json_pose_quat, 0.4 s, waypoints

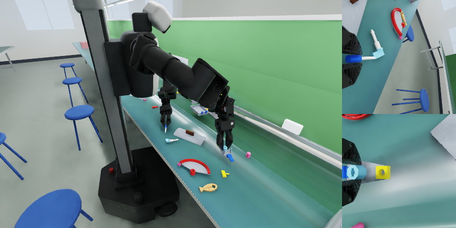R 362 -417 64, 2 -28 -96, 100 5 0, 24. L 117 -102 45, -25 -91 -33, -91 34 -24, 13. Camera -78 -940 647, 23 83 -51, 96 -27 0
{"right": {"position": [0.362, -0.417, 0.064], "rotation": [0.104, 0.682, 0.717, -0.098], "gripper": 0.024}, "left": {"position": [0.117, -0.102, 0.045], "rotation": [0.413, 0.404, -0.707, 0.408], "gripper": 0.013}}

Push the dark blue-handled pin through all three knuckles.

{"right": {"rotation": [0.103, 0.682, 0.717, -0.098], "gripper": 0.012}, "left": {"position": [0.158, -0.173, 0.102], "rotation": [0.400, 0.472, -0.583, 0.526], "gripper": 0.000}}
